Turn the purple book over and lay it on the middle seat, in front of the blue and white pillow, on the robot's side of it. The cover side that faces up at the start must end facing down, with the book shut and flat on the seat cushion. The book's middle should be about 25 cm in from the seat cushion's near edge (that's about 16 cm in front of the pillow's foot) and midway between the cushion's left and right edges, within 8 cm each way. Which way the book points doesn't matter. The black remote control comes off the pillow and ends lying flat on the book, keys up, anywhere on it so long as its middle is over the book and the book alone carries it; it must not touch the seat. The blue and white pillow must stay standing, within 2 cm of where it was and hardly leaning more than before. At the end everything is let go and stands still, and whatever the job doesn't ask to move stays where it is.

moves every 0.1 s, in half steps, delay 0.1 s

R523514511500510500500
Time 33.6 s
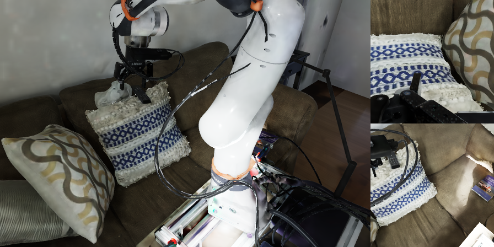C535 R447617475483598488421479442088e534512398

R548528524501518499500
R569540535501528499500
R556530530503524500500
R559530530503526500500
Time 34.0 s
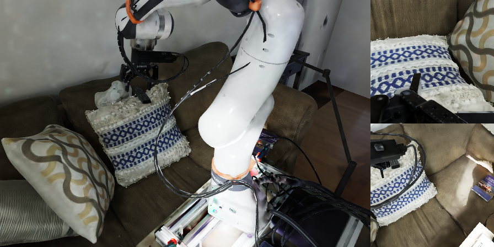C535 R453621478483598489417479448088e534512399

R562530530506528500500
R572534535506532500500
R558524526504524499500
R564526526504524499500
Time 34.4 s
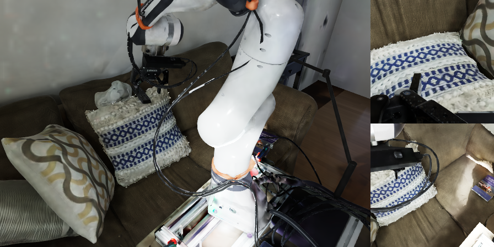C535 R461626482482598491412480458088e535512399

R566526529506528497500
R575534535506532497500
R559524527506524497500
R562528527506524497500
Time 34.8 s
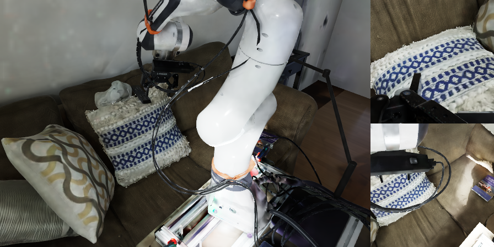C535 R471632487481598494406480470088e535512399

R563530532506528497500
R574538538506532497500
R559530530504524499500
R562534530503524497500
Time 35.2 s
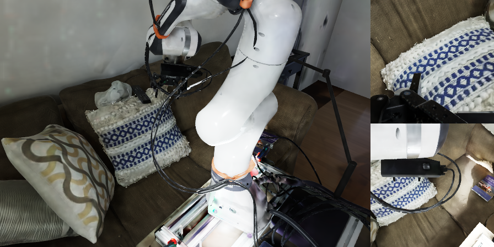C535 R480636491481598498403481482088e536512400

R563536535503526497500
R573542539504530496500
R556534533503524497500
R559536533503526497500
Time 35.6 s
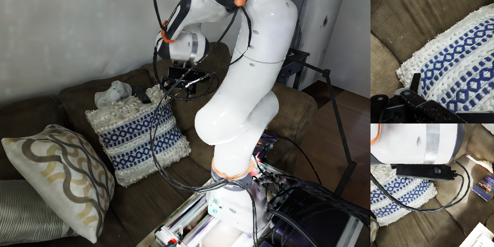C535 R489641495482598501402482494088e535512402

R560538534503528497500
R570544539503532497500
R554534530503524497500
R556536533503526500500
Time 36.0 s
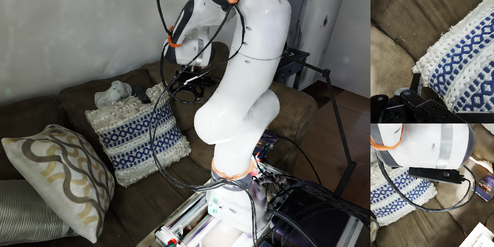C535 R499647499483599504402483505088e534512406

R558538534503528500500
R569544540503532500500
R555536531503526500500
R556538533503526500500
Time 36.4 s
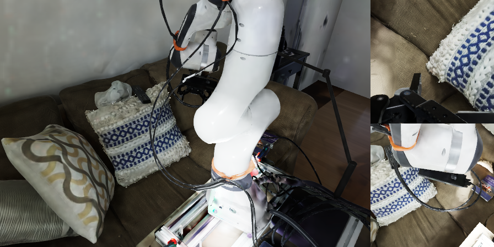C535 R508652503484599506403483518088e533513411

R559540539503526500500
R568544546504530499500
R555534540503522497500
R560538543503522497500
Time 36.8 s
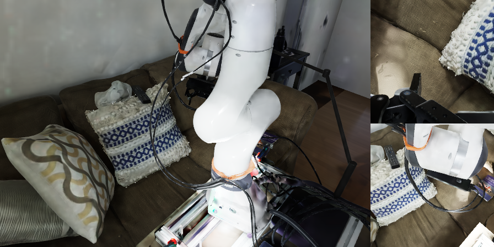C535 R516658507485599509406483531088e531514417

R563540546503524497500
R572546551504526499500
R559536541503520497500
R561540544503520497500
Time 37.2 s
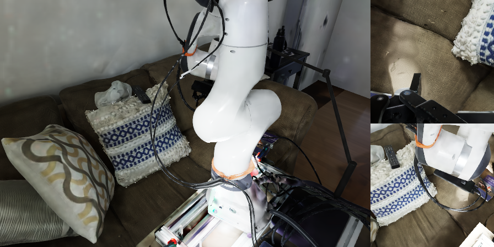C535 R523662510487599511410483541088e529516423

R564542547503522497500
R574546552503526497500
R557538543503520497500
R559542544503520497500
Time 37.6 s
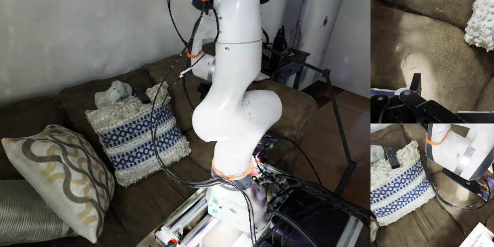C535 R534669515490599513416484552088e527520432

R560544548504524499500
R568550552504526499500
R556540544504520499500
R559544544503520497500
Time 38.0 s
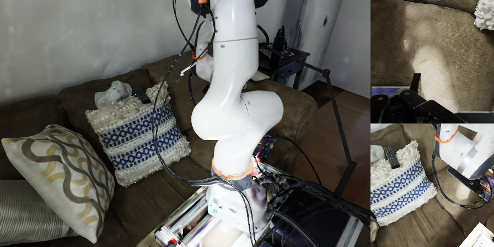C535 R542674519492599515423484562088e527524439

R561546547503522497500
R570550550506526497500
R556540544504520499500
R559544544503522497500
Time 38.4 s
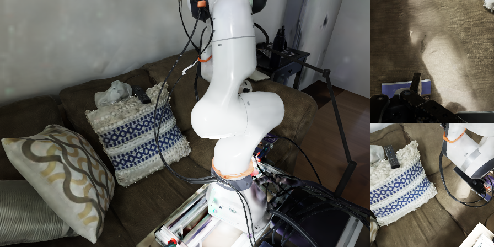C535 R551680524494599516431484570088e527529447

R561546547503524497500
R569552553506528497500
R556542544504524499500
R559546544504526499500
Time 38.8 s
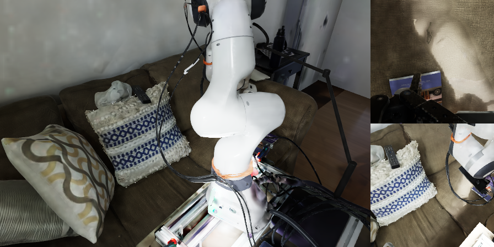C535 R560686528496599517438485577088e529535453

R561548547504528499500
R569552553506532497500
R554542545504524499500
R557546546504526499500
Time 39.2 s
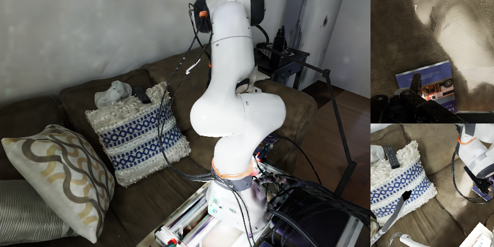C535 R568692532499598518448485584088e532542459

R563548549504528499500
R567550550506530497500
R557542543504526499500
R555540540503522497500
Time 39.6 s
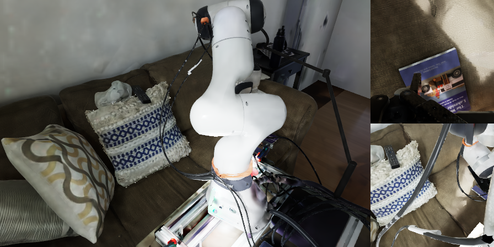C535 R576698536502598518458484589088e534549464

R549534537503520497500
R543530536504520499500
R537526532504518499500
R533522527503516500500
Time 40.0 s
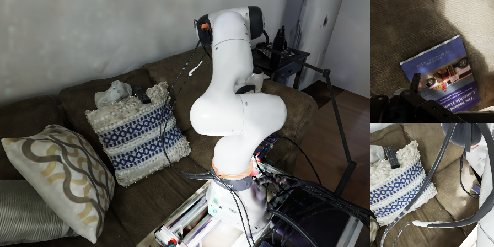C535 R583703540505598518465484592088e535555468

R528518526503512500500
R526516523503512500500
R523514522504510502500
R523514520503510503500
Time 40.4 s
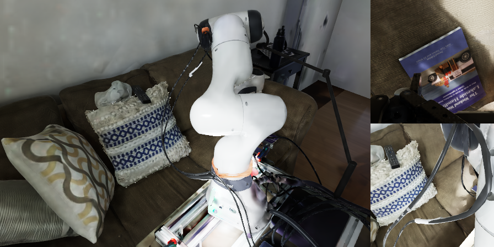C535 R586705541506598519469484594088e536558470

R523514520503510503500
R516510518503510503500
R511508515501508501500
R506504513501506501500
